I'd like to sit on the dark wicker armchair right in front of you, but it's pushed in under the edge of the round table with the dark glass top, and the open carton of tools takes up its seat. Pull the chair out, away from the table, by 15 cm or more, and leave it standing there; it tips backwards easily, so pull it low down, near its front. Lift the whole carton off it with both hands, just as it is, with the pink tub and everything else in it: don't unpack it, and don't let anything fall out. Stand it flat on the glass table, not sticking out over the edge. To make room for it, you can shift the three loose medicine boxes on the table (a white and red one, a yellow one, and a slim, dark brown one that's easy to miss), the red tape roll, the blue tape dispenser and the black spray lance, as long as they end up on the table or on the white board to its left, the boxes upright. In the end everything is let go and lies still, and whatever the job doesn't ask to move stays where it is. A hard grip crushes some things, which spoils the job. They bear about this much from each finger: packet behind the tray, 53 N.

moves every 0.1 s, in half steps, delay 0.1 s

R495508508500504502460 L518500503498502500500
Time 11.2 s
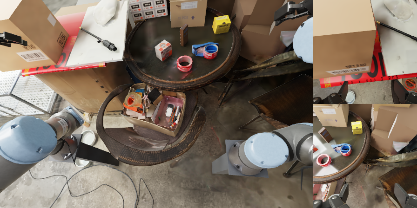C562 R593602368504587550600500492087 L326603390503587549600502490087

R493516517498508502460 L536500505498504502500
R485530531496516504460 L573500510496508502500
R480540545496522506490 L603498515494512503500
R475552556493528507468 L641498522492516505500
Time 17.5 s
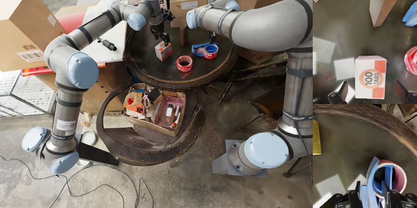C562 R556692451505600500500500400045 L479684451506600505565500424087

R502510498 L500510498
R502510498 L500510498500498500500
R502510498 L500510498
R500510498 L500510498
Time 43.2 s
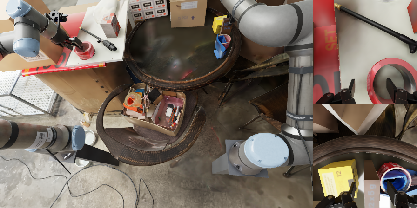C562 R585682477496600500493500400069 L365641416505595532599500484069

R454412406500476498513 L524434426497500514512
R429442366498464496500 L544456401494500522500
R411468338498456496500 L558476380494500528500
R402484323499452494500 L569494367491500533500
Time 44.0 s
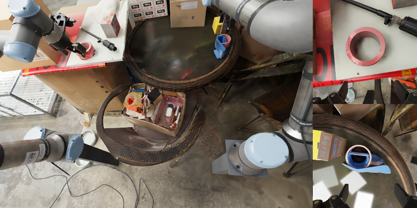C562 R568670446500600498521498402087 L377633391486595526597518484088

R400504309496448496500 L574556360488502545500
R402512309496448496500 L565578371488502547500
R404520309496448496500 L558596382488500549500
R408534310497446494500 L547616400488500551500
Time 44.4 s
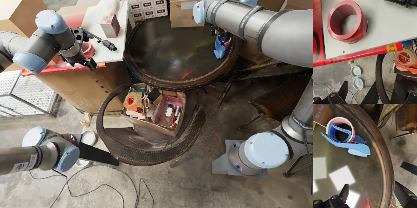C562 R556670423503600496542495409087 L386639375469593522592535482088

R412546310499446494500 L537632415488500551500
R417564314499446494500 L524648434488500551500
R421576317499446494500 L514658449488502549500
R429594321497446494500 L505666466488502545500
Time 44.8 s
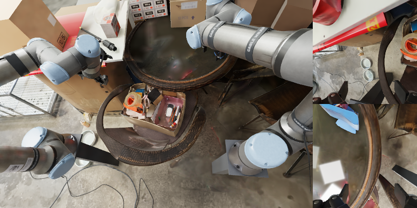C562 R545675401506600496561493421087 L391654364450585517583552480088

R434606326497446494500 L496670478488502543500
R442618331497446494500 L489672489491500541500
R447626337497448494500 L484672497491500541500
R451632339496448496500 L480672502491500541500
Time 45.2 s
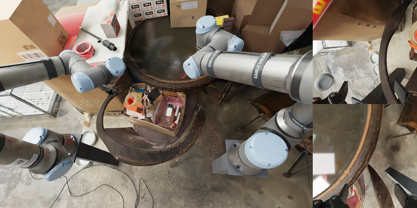C562 R536688380510599496577490436087 L391674361435575513572566477088

R453634342496448496500 L477670506489500541500
R460646352496452496500 L473664512489500539500
R467654363498456496500 L471660516489500537500
R485660392498466496500 L470644520491500535500
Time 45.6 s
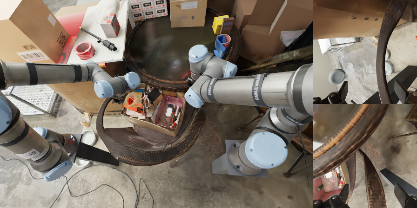C562 R530704361512599497588488454087 L389694362423564510560576474088

R501660422498476496500 L470630524491500531500
R512640451500484498500 L470606524494500528500
R516618471500492498500 L472588524494500522500
R515582483 L478560518495500516500
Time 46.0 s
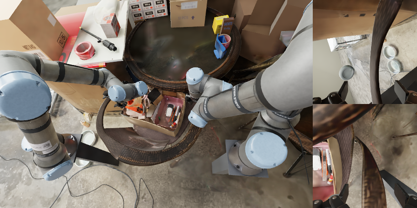C562 R529723351514599498593486465087 L385710365416553508549582471088

R511550491 L487538513497500510500
R506528495 L491522507
R504514496 L496512504
R502506498 L498506502
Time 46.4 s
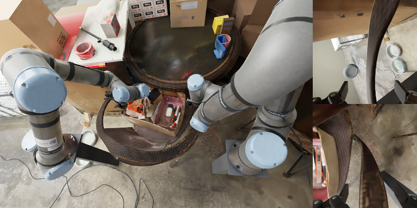C562 R530731349515599499593486466087 L383716366413549507545584470088

hold
hold
hold
hold
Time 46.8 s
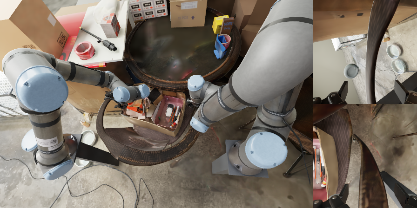C562 R530731349515599499593486466087 L383716367413548507544584470088

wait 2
R504516502 L490506499500500498463
R508532503500498502500 L480514500500500498463
R514556505 L462526501500502500463
R517574507 L448534502
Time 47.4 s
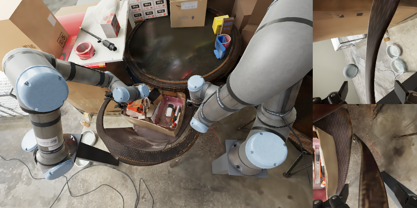C562 R531733349515599499593486466087 L382717367413549507545584470082

R520588506 L436540503500502500475
R518596503 L429542504500502500489
R518592501 L431538504
R516584499 L438534503
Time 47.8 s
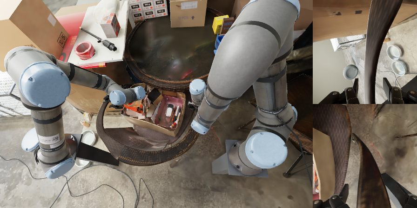C562 R533743350514599499593486467087 L375722367413549508545584470051

R510562499 L456524502
R506540500 L470516499
R504522500 L482510499
R502512502 L490506499
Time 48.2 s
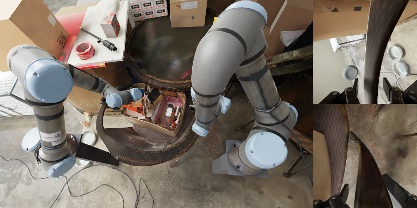C562 R534751350514599499593486467087 L370725368413549508545584470051

R500506502 L494502500
hold
hold
hold
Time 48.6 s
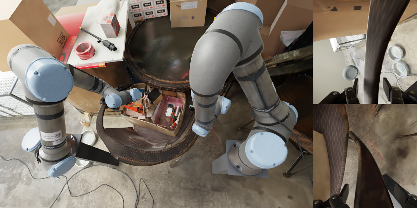C562 R534752350514599499593486467087 L369725368413549508545584470051

hold
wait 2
R500498500498500500460 L502500500500500500460
R500498498498500500460 L502500500500500500460
R500498498498500500460 L502500500500500500460
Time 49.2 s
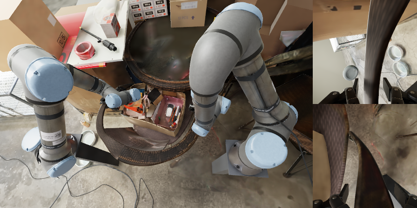C562 R534752350514599499593486467087 L368725368413549508544584470051

hold
R500498498500500500460 L502500500500500500462
R500500500500500500460 L500498502500500500471
R498500500500500500460 L502498502500500500471
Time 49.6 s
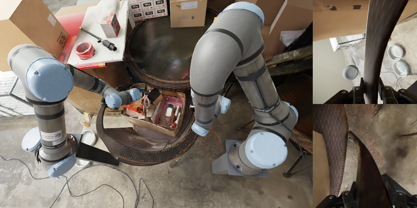C562 R534752350514599498593486467060 L369725368413549508544584469029

R498500500502500500460 L502498500500500500471
R498500500502500500460
hold
hold
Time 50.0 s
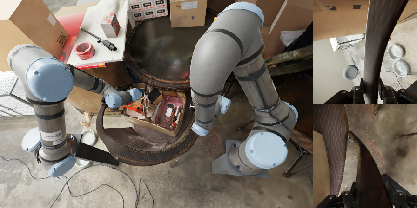C562 R535752350514599498593486467060 L369725367413549508544584469029

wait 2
R497500492 L500498504
R497500490 L500498504
R497500490 L500498504
R499500492 L500498502
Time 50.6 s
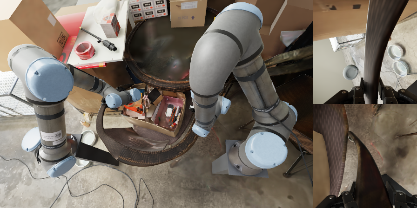C562 R534752349514599498593486467060 L369725367413549508544584469029

R499498494 L500496502
R498498496 L500496500
R498496498 L500494498
R498494498 L500492496
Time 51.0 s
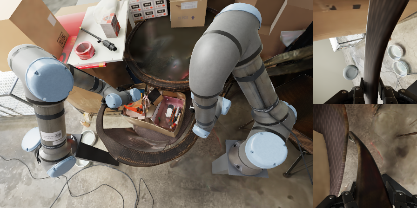C562 R534752348514599499593486467060 L369725367413549508544584469029

R498494498 L500492496
R498494498 L500492496
R498492496 L500490498
R498490496 L500488500
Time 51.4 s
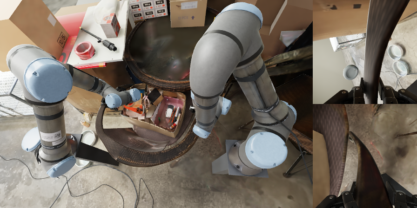C562 R534751348514599498593486467060 L369725367413549508544584469029

R498488496 L500486500
R498486496 L500484500
R498488496 L500486500
R498492498 L498490498
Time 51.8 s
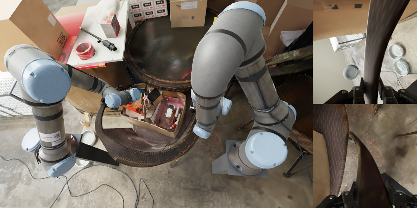C562 R534750347514599499593486467060 L369723367413549508544584469029

R498494498 L498494496
R498498498 L498496496
L498496496
L500498498
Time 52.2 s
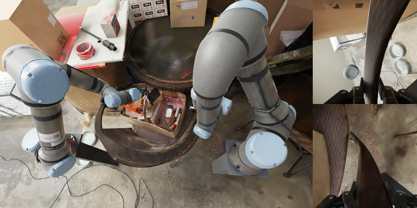C562 R534749347514599498593486467060 L369723366413549508544584469029

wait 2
R498500500
R498500498 L498498498
R498500496 L498498496
R497500492 L497498486
R497500488500498500490 L496498478502498500490
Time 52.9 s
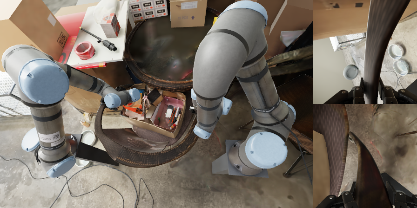C562 R534749346514599498593486467060 L368723366413549508544584469029

R496500480 L495498463
R496500472500496500490 L494498453500496500490
R495500463 L493498439
R494500455500494500490 L492498427500494500490
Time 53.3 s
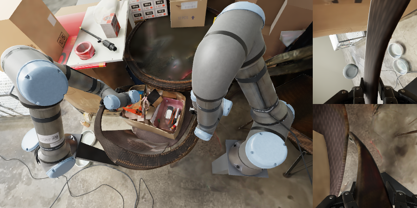C562 R534749344514599499594486468060 L368723362413549507545584470029

R492500451500494500490 L491498419
R492500449500494500490 L489498415500494500490
R490500447500494500490 L489498413502494500490
R490500447500494500490 L489498413502494500490
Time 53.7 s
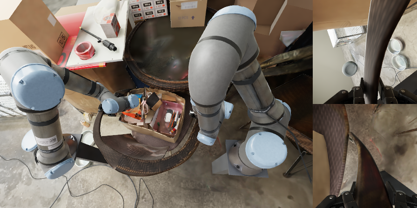C562 R533749338515599499594486470060 L367723353413549505545584471029

R491502445500494502490 L489498411502494500490
R491502445498494502490 L489498411500494500490
R491504445498494502490 L489498411500494498490
R491504445498494500490 L490500409500494498490
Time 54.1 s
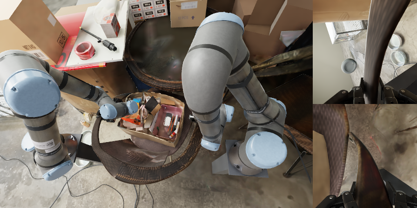C562 R532749332514599499595486472060 L366723342413548503546584472029

R491506445500494500490 L490500409500494498490
R491506445500494500490 L490502409500494500490
R491506445500494500490 L490504409500494500490
R491506445500494500490 L489504411500494500490
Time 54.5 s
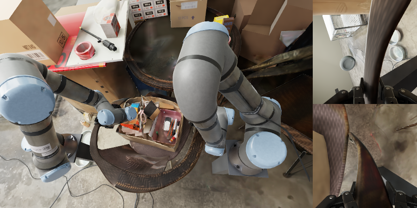C562 R531749325514599499596486475060 L364723331413549501547584473029

R490506449500494500490 L491504417500494500490
R490506453 L490504423
R491506461500494500490 L494504433
R493504467 L495504443502496500490
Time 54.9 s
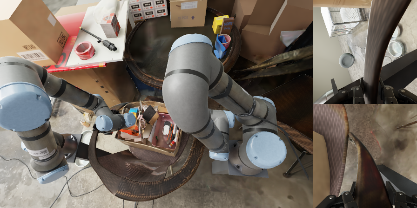C562 R530750319515599500596486477060 L363723321413549499547584474029

R494504475 L496502457
R496502482 L497502470
R497502488 L498500480
R497502492 L499500488
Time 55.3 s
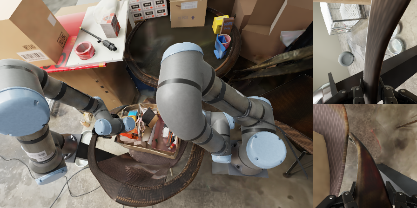C562 R530750316515599500597486478060 L363724315413549498547584475029

R498502496 L499500494
hold
hold
hold
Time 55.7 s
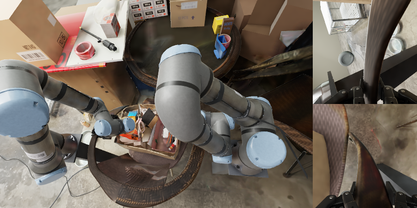C562 R529750315515599500597486478060 L363724314413548498547585475029

hold
R498502498 L500500500500500500529
R498504498 L500500498500500500530
R498506496 L500498498500500500529
R498508496 L500498498500500500529
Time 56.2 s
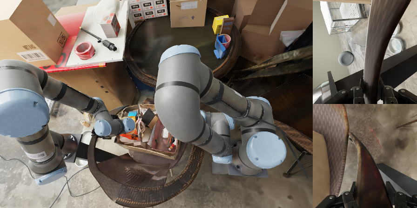C562 R529750315514599500597486478060 L363724314413548498547585475032

R500508496 L500500498500500500524
R502506496 L500500500500500500510
R502506494
R500504494
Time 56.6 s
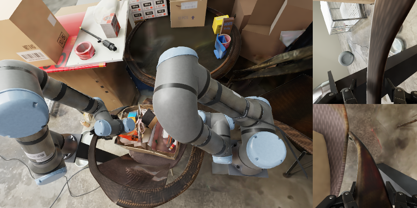C562 R529751315514599500597486478060 L363724314413548498547585475058

R500504494
R500500500
hold
R502500502
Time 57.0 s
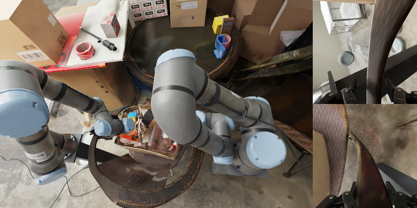C562 R529751314514599500597486478060 L363724314413548498547585475058

R504500502
R504500500
R504500500
R504500500
R504500500
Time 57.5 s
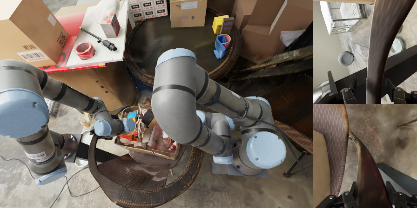C562 R529751314514599500597486478060 L363724314413548498547585475058

R504502500
R504502500
R504502500
R504500500
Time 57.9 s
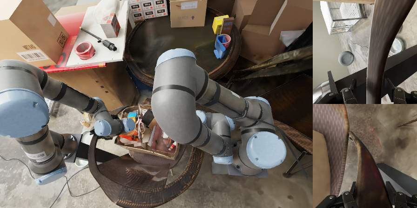C562 R529751314514599500597486478060 L363724314413548498547585475058

hold
hold
R502500500500500500527
R502500500500500500527
R502500500500500500527
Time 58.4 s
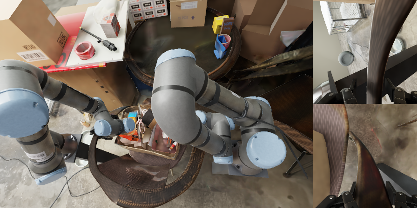C562 R530751314514599500597486479060 L363724314413548498547585475058

R502500500500500500527
R498484500500500500526 L516490499
R494470500500500500512 L530482501
R486444505 L562472501500500494500
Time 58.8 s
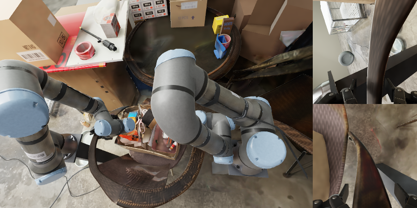C562 R530751314514599500597486479087 L363724314412548498547585475058

R479424508 L588464501501500486500
R459424531500498504500 L598482498503502460500
R444430551499498508500 L603502495505502436500
R421450580499496512500 L595524492507502416500
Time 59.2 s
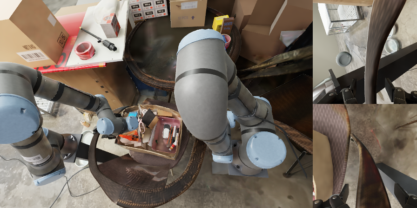C562 R528744316514599500597486479087 L372721314416554498553581476058

R405466600501494514500 L587542489508504402500
R396482614501492516500 L579550491508504398500
R392492621501492516500 L573552490511504397500
R398496616501492516500 L567548492510504403500
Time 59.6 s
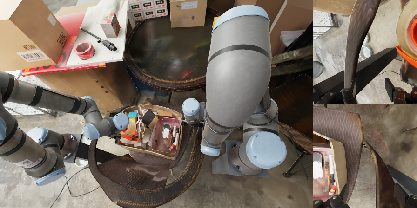C562 R517739326509600500598491481087 L382725313441581500579557477058

R404500610499492514500 L561542493510504408500
R420502592499494512500 L551534494508502424500
R433502577499494510500 L541526495507502438500
R453502552499496508500 L526516496503502458500
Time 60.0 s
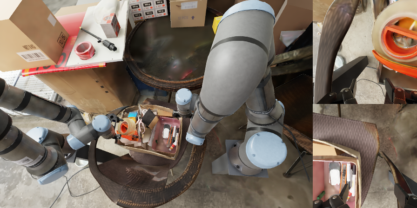C562 R506739339503600500599497484087 L390731312476597504594524478058

R471502532 L516508497502502474500
R485500517 L508502497501500486500
R491500507 L504500498500500494500
R494498503
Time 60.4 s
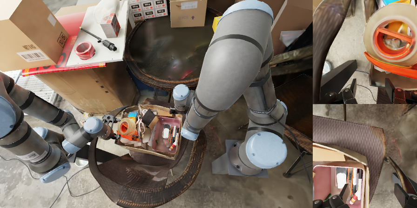C562 R502739344501600500599499485087 L392733312490599506597511478058

R496498502
R496498502
hold
hold
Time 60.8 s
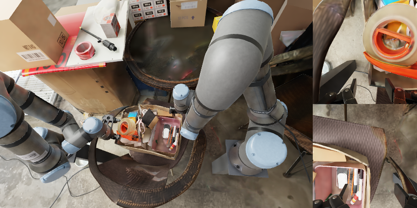C562 R501739345500600500599500486087 L393733312490599506597511478058

hold
hold
R500510498500500500460 L500510498500500500473
R500520498500498500460 L500520496500500500473
R498530498500498500460 L500530494500498498473
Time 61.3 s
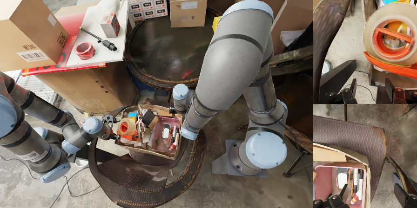C562 R501739345500600500599500486087 L392733312490599505597511478058

R498538498 L500538494
R498544498500498500460 L498542496500498498485
R498548498500498500468 L498546498
R500550498500498500482 L498548500
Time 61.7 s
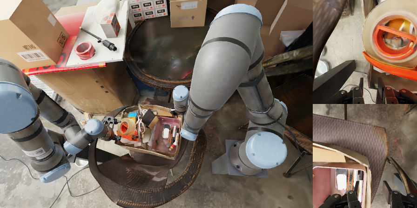C562 R501743344500600500599500486048 L392737311491599506597510478031

R500550498500500500484 L496550500
R500550498500500500491 L496550502
R500550498 L498550504
R500550498 L498550504
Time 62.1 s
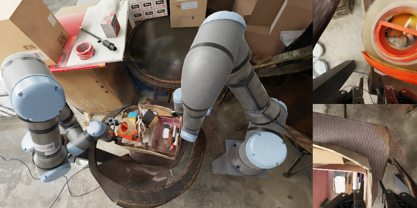C562 R501749344500600500599500486031 L392743311491599505597510479031

R500550500 L498548504
R500538500 L498538504
R500528500 L500526502
R500516498 L500514502
